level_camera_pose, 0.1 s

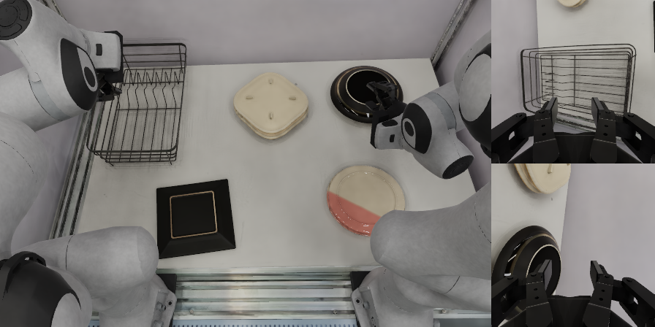R 309 807 647, -29 38 88, -10 -93 37, 48. L -320 637 576, 7 89 44, 1 44 -90, 42. Camera 973, -3 87 48, 100 4 0
R577702412471538588490407537048 L420659394507589544501544410042

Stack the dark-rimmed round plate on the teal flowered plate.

R574690407470539587488408537048
